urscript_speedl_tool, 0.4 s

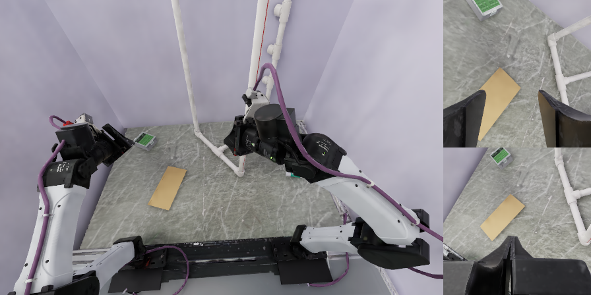R 6 394 349, -58 34 74, 81 33 49, 0. L -365 487 403, -13 51 85, 80 -46 40, 61. Camera 809, -2 78 63, 100 3 0

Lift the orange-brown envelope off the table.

speedl(in_tool([-0.069, -0.051, 0.080, -0.02, -0.20, 0.03]), a=5) # right
rq_move(255) # right
speedl(in_tool([-0.057, -0.032, 0.026, 0.10, -0.18, -0.18]), a=5) # left
rq_move(77) # left
